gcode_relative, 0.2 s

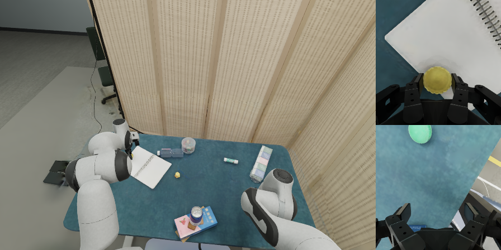R 297 -336 195, 0 -1 -100, -91 -42 0, 85. L 666 419 37, 0 0 -100, -90 -44 0, 43. Camera -74 9 1126, 70 2 -71, 6 -100 3

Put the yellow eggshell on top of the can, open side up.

T1 G91 G1 X0.0 Y0.0 Z0.0 A0.0 B0.0 C0.0 S85.0
T2 G91 G1 X-23.3 Y-27.7 Z24.9 A0.0 B0.0 C0.0 S3.1
